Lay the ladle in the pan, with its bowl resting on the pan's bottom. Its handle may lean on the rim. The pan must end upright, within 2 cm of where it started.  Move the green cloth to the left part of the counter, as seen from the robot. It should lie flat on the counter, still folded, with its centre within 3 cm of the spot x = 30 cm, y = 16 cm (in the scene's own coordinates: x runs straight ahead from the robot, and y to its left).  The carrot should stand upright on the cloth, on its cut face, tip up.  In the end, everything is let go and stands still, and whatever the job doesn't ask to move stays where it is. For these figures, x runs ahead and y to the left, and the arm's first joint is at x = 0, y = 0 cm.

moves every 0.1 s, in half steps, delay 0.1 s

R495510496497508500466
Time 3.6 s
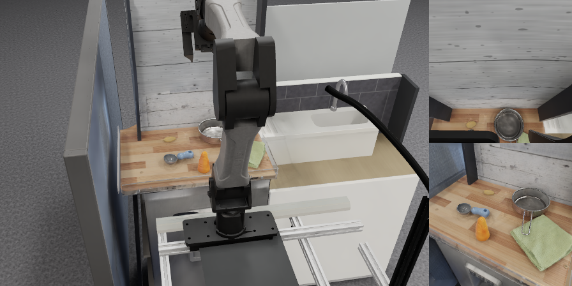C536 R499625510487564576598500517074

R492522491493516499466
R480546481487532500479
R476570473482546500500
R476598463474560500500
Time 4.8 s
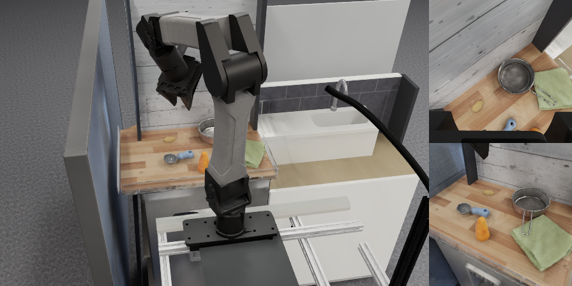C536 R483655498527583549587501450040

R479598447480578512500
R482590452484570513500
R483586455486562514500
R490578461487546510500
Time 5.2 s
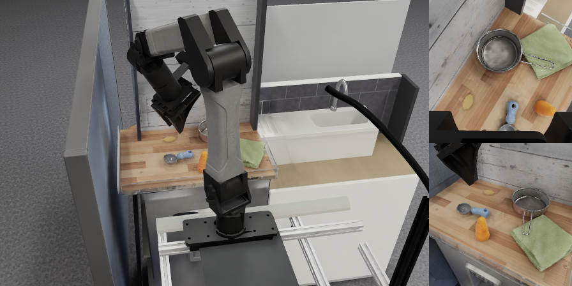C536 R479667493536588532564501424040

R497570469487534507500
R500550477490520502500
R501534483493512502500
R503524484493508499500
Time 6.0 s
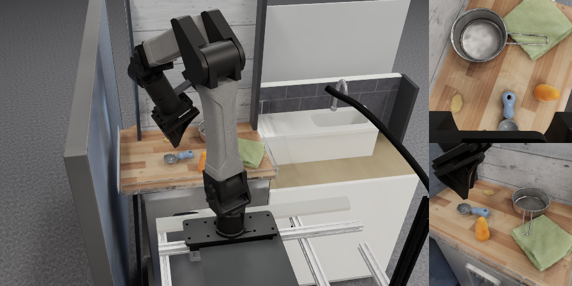C536 R477675490536591523550502414040

R506514489494502498500
R502506494
hold
hold
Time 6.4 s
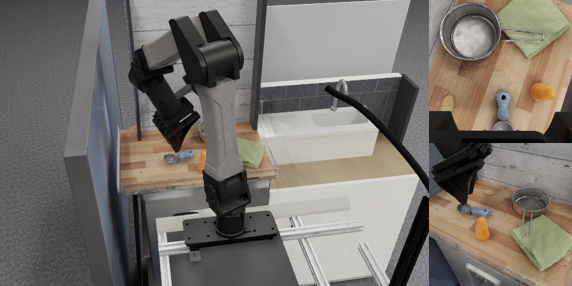C536 R478677489537591520550499413040

hold
R506504502
R509508502
R510510503
R512512504
R514512509500502500500
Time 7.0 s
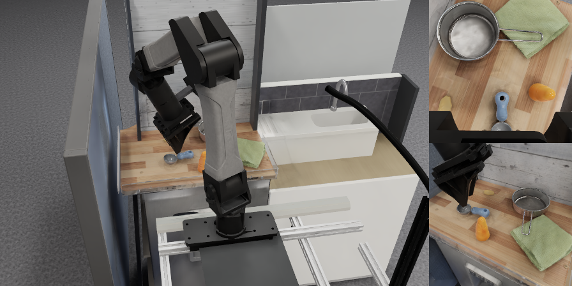C536 R479678488537591519549498413040

R511512509
R511514509
R511516506
R511514506
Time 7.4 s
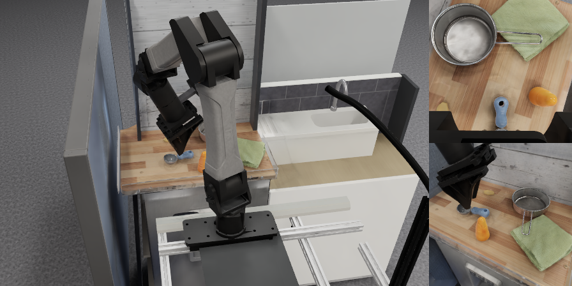C536 R480680489537591518547498412040

R509514508
R508516509
R508514509
R508516509
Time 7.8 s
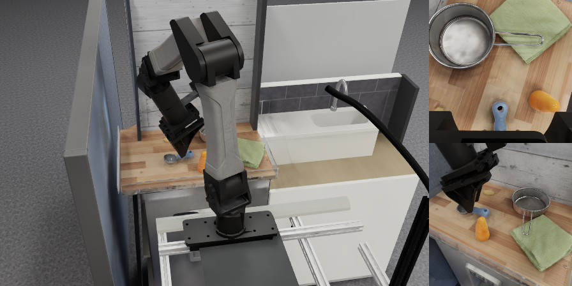C536 R481682489537591518547498412040

R508516509503498500500
R506516508
R505516507
R505516509
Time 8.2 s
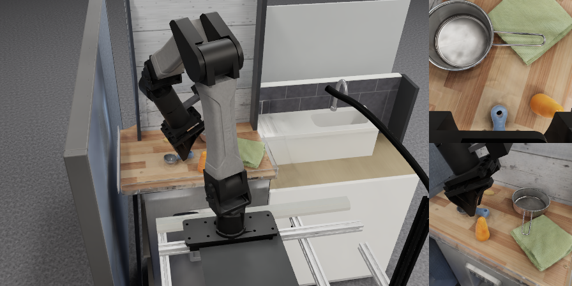C536 R482685489537591518547498412040

R505516509
R506514508
R505512507
R502512507
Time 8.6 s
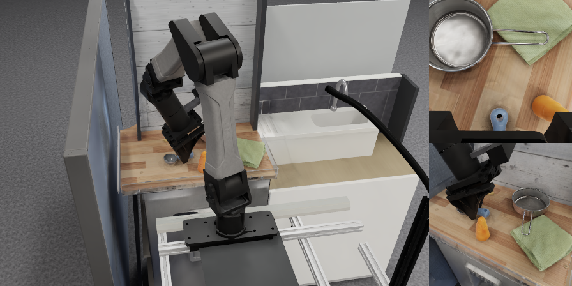C536 R483687490537591518547499412040

R502512507
R503512505
R503514505
R500500500500500500500
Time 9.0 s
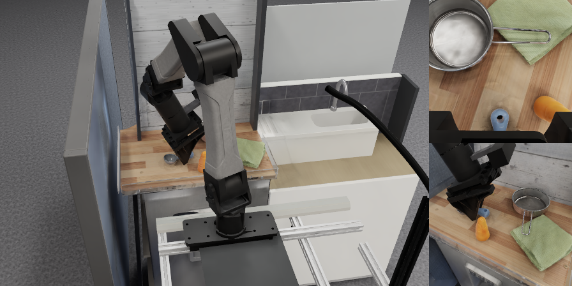C536 R483688490537591518547499412040

hold
R500498500
R500496500
R500494500
R500492500
R500492500
R499492502500500500460
R499492502500500500460
R499492502502500501474
R499492504502500501485
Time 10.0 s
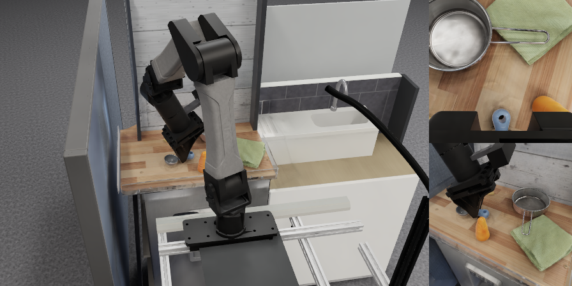C536 R483688489538591518547498412015

R498492506502500501485
R498492506502500501485
R497492507
R497494507
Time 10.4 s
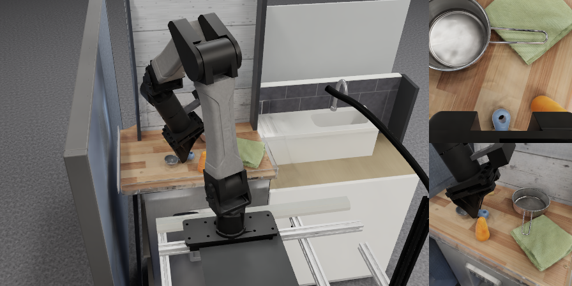C536 R483688489538591517547497412015

R498496506
R497496503
R499498502
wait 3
R498470519507500503490
R494440539515500507490
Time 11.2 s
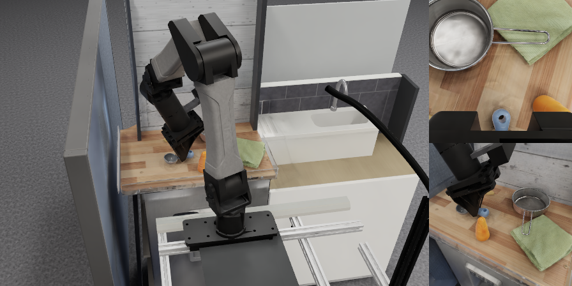C536 R483687490537591518547498412015

R511428550519498502490
R531430551518498497490
R566464549521496484490
R591490553526496472490
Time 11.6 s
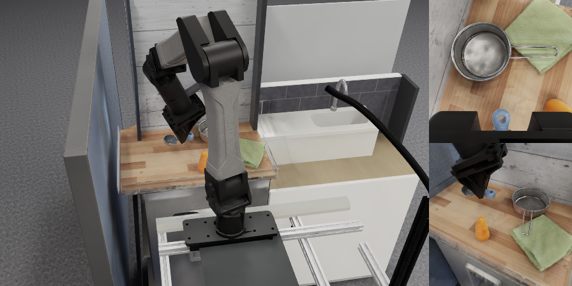C536 R483677498534590527545509411015

R603492570534496468490
R605484583538496466490
R590472596538496472490
R573466598539496475490
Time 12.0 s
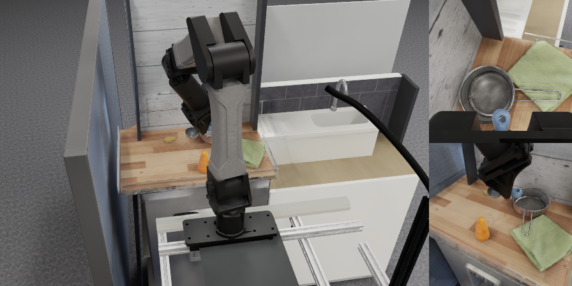C536 R498675507544581538546516412015

R551484577531494481490
R536506557523496485490
R523536532513496487490
R516560515504498488490
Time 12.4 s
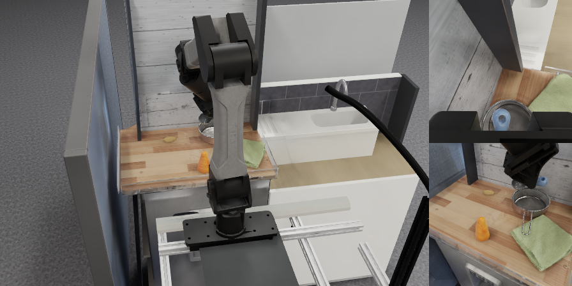C536 R505672519548571551548528417015

R512568504499498492490
R511566499496500492490
R511548499498500493490
R510538500499500494490
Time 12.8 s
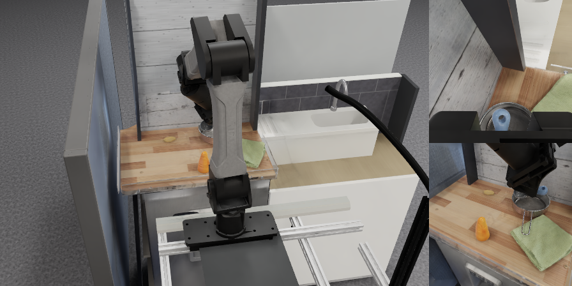C536 R505679520549570552549528417015

R510530498499500494490
R511528493498500493490
R512526492495500493490
R512526489494502492490
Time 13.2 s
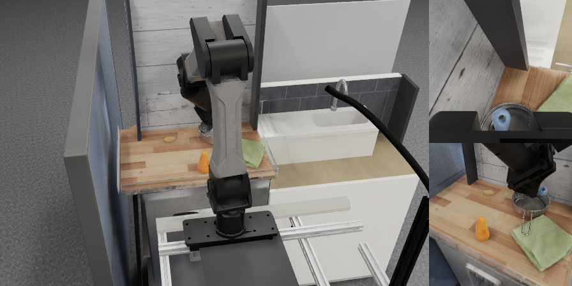C536 R505680521548569554549530418015

R513526487494502492490
R513526487494502492490
R510522488495500493490
R508514494497500495490
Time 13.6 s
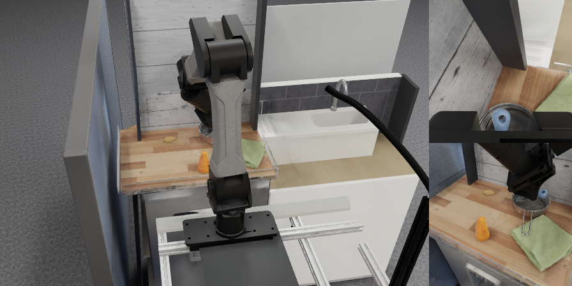C536 R506682520550569553549528417015

R504504498
hold
hold
hold
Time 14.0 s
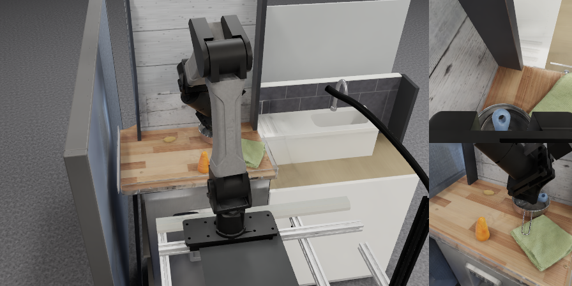C536 R507684520551569552550526417015

hold
hold
R500500500499500502515
R500498500499500502515
R500498500499500502514
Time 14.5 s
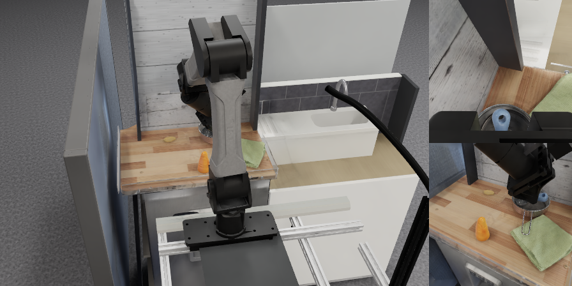C536 R507684520551568552550526417023

hold
hold
hold
hold
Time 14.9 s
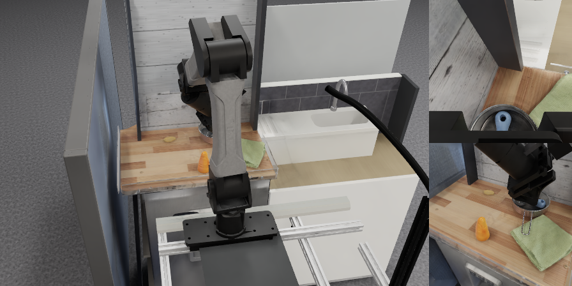C536 R507684520551568552549526417029

R497498500
R496498502
R492458516507500503500
R489418530516500505500
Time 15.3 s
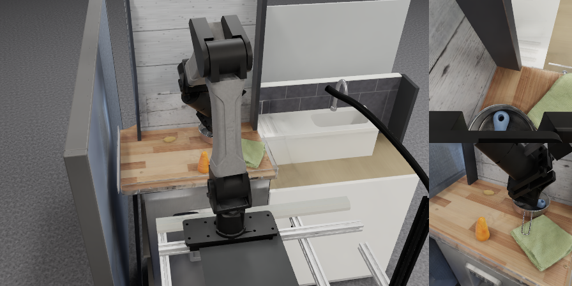C536 R507684519551569551549525417029

R495404516512504507500
R501404496505508509500
R516444459492518516500
R527486429480528525500
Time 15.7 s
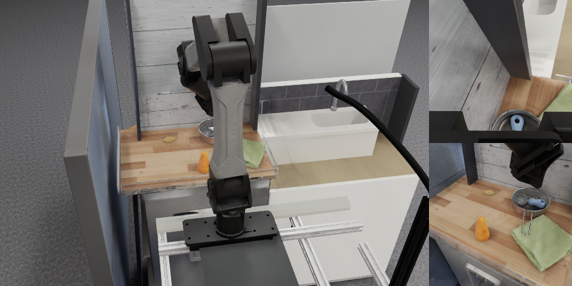C536 R506671523550568554547531418029

R535520400473540537500
R534532388472548547500
R530528387481554555500
R527530385489556558500
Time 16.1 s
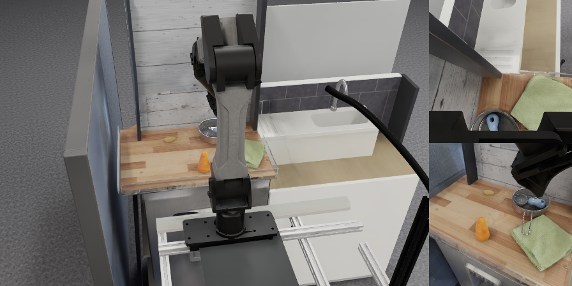C536 R513671511546581537525528407029

R521528388495556560500
R515526399500556560500
R507524418507548555500
R503524433509542549500
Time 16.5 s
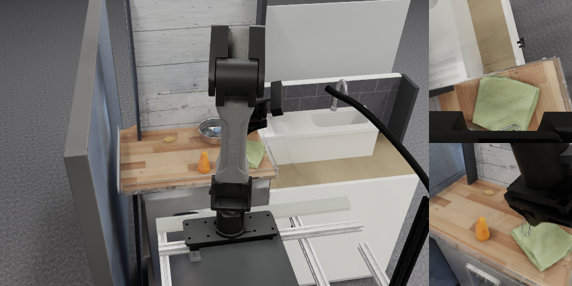C536 R520674494531593522489527404029

R495528455509530536500
R495530475510522526500
R491520495510512516500
R492510506511506509500
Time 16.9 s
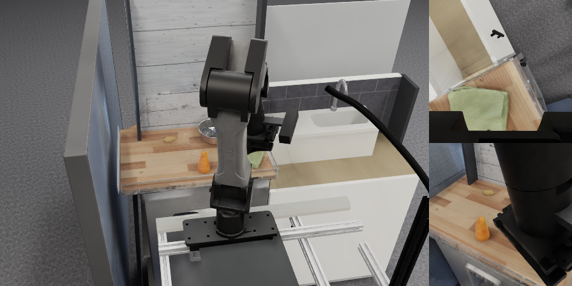C536 R522678486519596518469524408029

R496500512510504503500
R497498510509504502500
R499500504507504501500
R499500502506504499500
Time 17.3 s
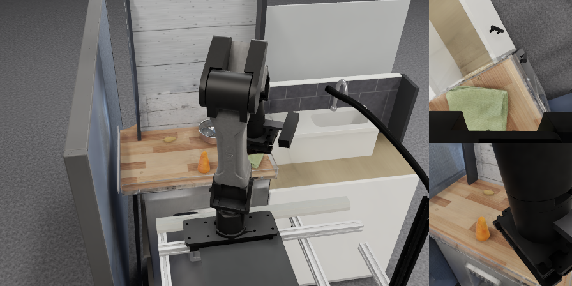C536 R521679486516597520467524409029

hold
hold
hold
hold
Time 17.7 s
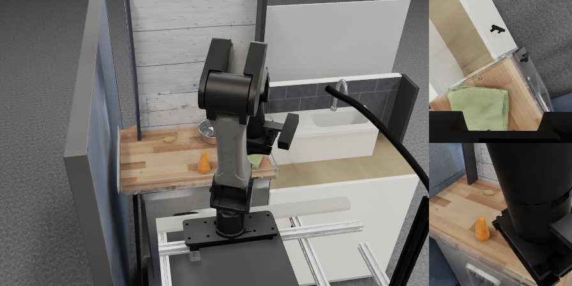C536 R521679486516596522465527410029

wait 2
R500506500
R502512501
R502514501
R503518503
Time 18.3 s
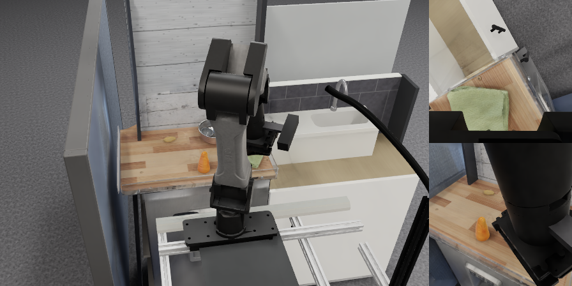C536 R521680486516596523465527410029

R503520503
R502522501
R503522500
R503524500
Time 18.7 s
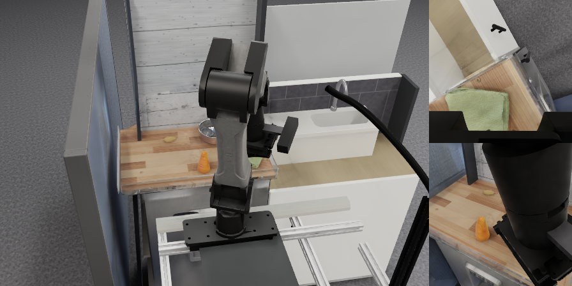C536 R521682487516596523465528411029

R503522500
R503522500
R503522500
R503520500
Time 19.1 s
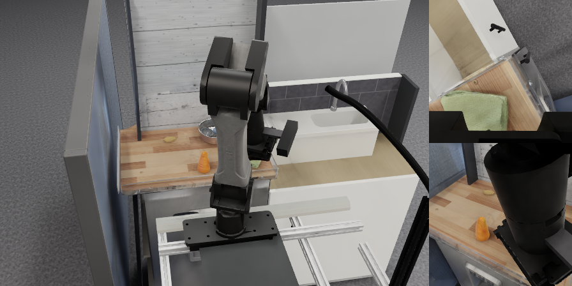C536 R521684487516596523465528411029

R503520500
R503518500
R504518498
R503518497
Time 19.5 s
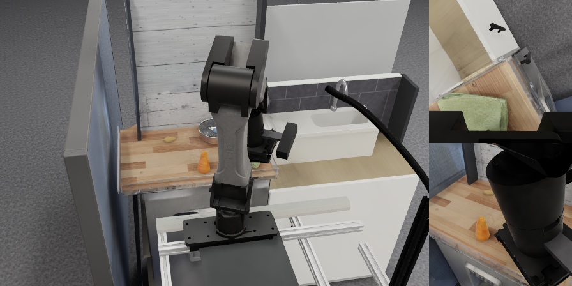C536 R521686487516596524465528411029

R503520497
R503520497
R503520497
R500500500500500500500
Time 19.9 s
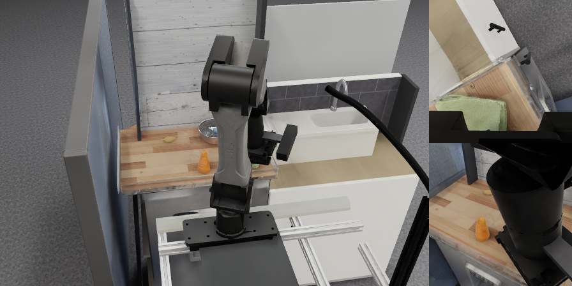C536 R521687487516596524465528411029

hold
R501498498
hold
R501504496497498500495
R502510491496498499495
R502510491496498499490
R502510491496498499490
R502506494496498499495
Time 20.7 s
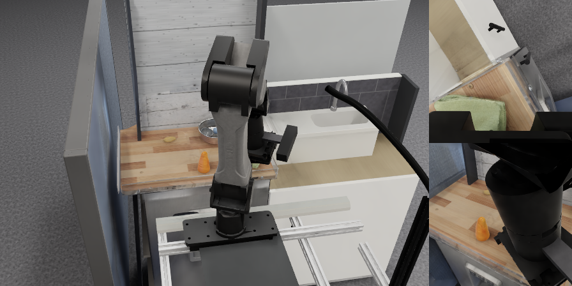C536 R521687487516596525465529411017

R500510487493498499493
R502508488493498499495
R500510487492498501494
R500510487493498499495
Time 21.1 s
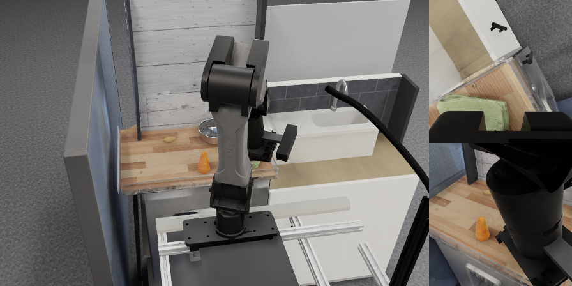C536 R522687488516595525465530411009

R502508488493498499495
R502508488493498499495
R500508490493498499505
R500508490493498499500
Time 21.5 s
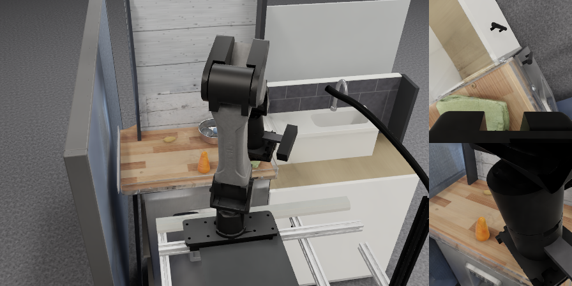C536 R522687488516595525465529411008

R500508490493500499500
R502508488494500501500
R500506490
R510504485494490501490
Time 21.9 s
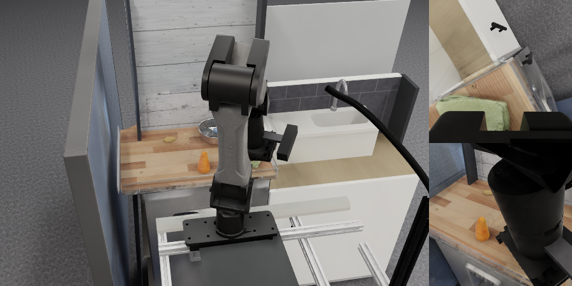C536 R522687488516596525465529411008

R518502481493482499492
R532500477494464498492
R539498475495450496492
R545482493502440491492
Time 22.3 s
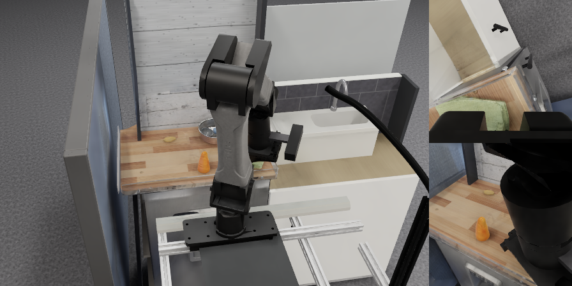C536 R524687486513596525470528409008

R552468512510434485492
R543470514509438486492
R530474517509444489492
R518466512508460494492
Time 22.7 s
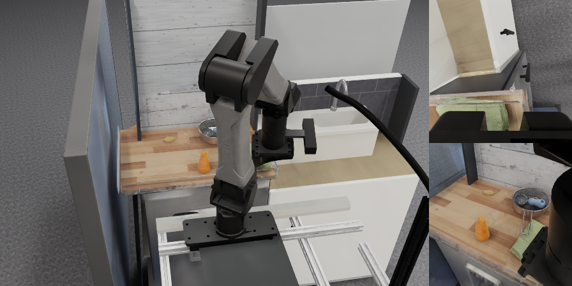C536 R530686482506596526500526403008

R511456506505472497492
R506418502506484499492
R500386500504490501492
R496362502507494501492
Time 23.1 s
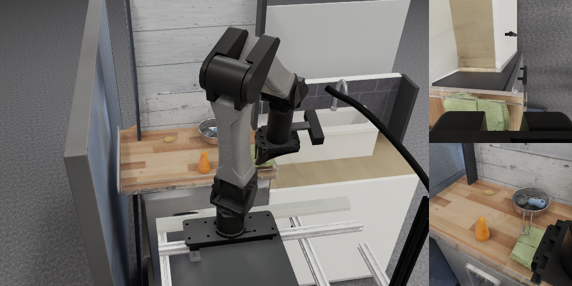C536 R532681481503597524513524404008

R492358501507496501492
R463390501503494503492
R435420504501490506492
R396452521501486508492
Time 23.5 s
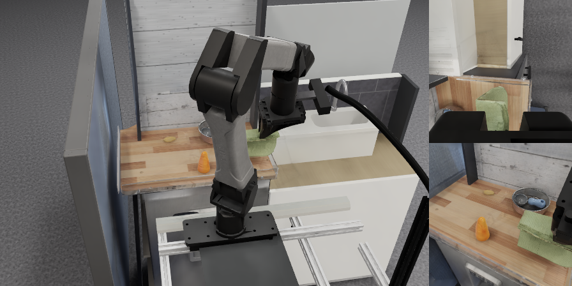C536 R533663482505596528515527405008

R373468539504486508492
R365474555508488506492
R366476566513492506492
R370478575513494506492
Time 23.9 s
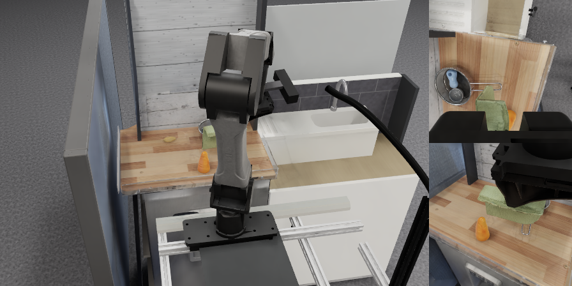C536 R513660484496597524529524407008

R369482579515496507492
R367480585518496507492
R363478587519496508492
R360482587520494511492
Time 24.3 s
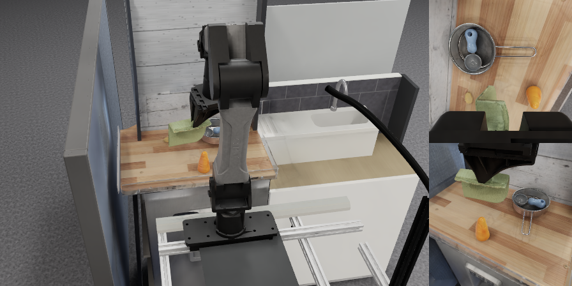C536 R489661491491597522541523412008

R358486586520494511492
R371500573517496511492
R383510565517500511492
R413514550515504510492
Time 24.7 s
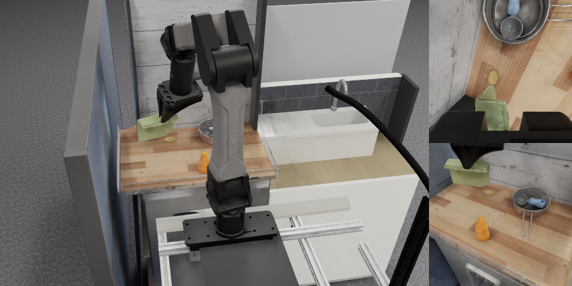C536 R468664499488597522548526416008

R435510542515506510492
R457494537515508510492
R469484534515506510492
R477480528514506509492
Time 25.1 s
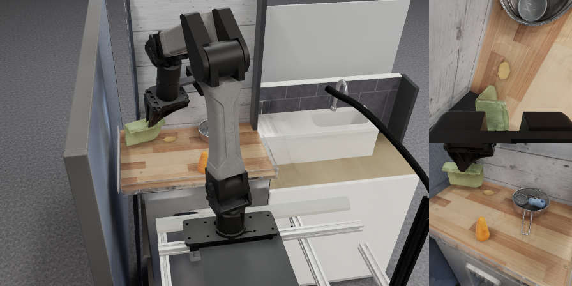C536 R461669501487596523548527417008

R478482524512504507492
R481484520511504506492
R480484518509504508492
R482484516508502506492
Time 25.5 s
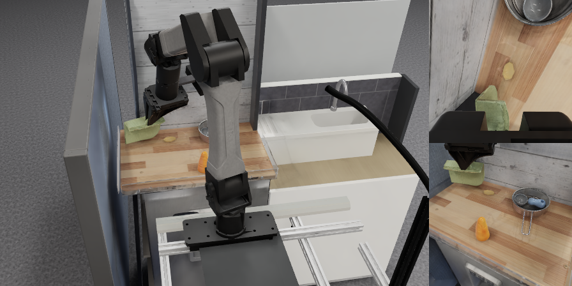C536 R460668503486596526547529417008

R487486513506502505492
R491488508
R495490506
R497492503
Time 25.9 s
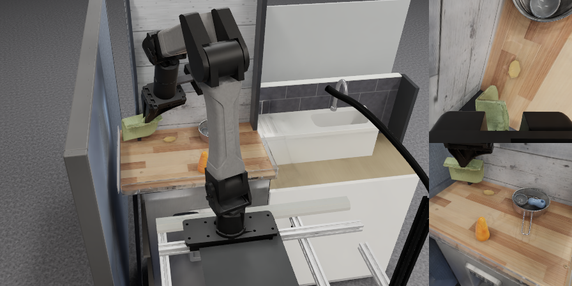C536 R459668504485595529545532417008

R499494502
R499494502
R499494502
R499494502
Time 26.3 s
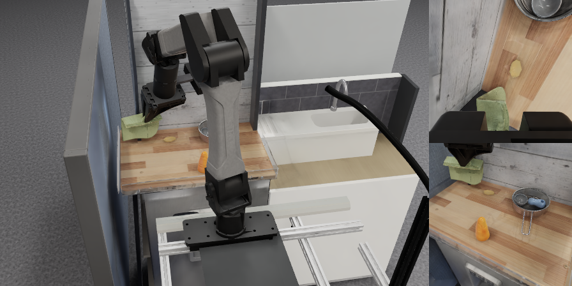C536 R458667505485595529545533417007

hold
hold
hold
hold
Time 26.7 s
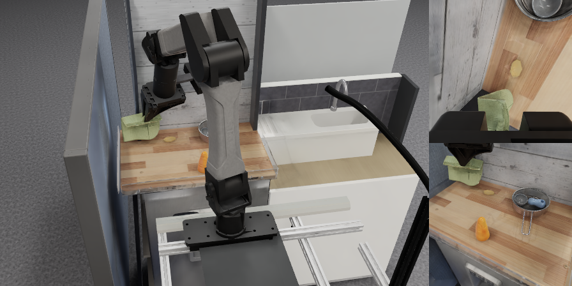C536 R458667505485594529545533417007

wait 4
R502514494
R504530488
R513540464
R522546441
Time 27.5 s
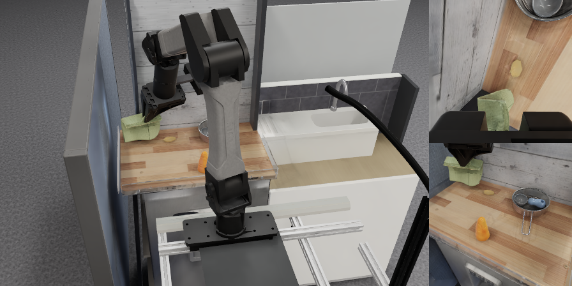C536 R458668504484594530545534417007

R529544420495500496492
R531540417493500497492
R533544421488500493492
R536554421482502490492
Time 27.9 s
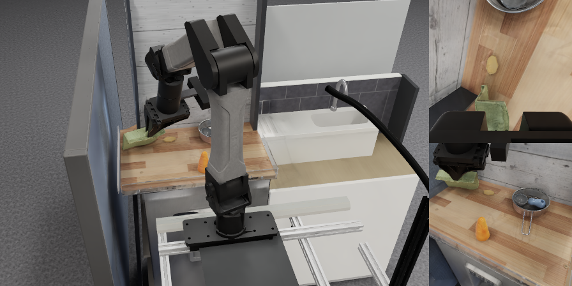C536 R462673494484594529546533418007

R534560427479502488492
R533562431477502487492
R529554446482502488492
R527550455485502490492
